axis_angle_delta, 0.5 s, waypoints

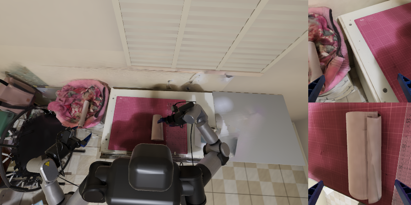R 344 -106 127, 0 51 -86, -1 -86 -51, 102. L 244 416 229, 75 -31 -59, -38 -93 1, 102. Camera 54 -29 1178, 40 1 -92, 5 -100 1

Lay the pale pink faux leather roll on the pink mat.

right position: 0.2 -0.2 0.6; rotation: -0.37 -0.91 -0.17 0.5; gripper: 10.2
left gripper: 10.2
